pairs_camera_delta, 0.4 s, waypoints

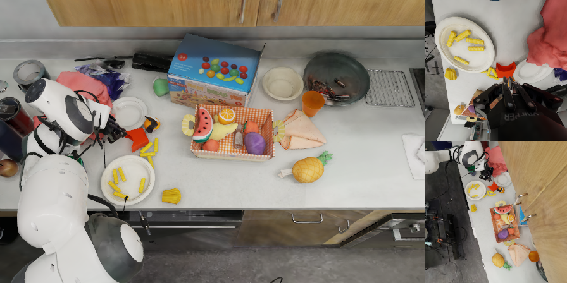R -299 -29 1110, 36 27 89, -46 -78 42, 12. Camera 1073, 0 -46 -89

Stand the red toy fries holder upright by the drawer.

position x=-2 y=-6 z=+2 rotation rx=+1.7 ry=+0.2 rz=-1.8 grip=-1
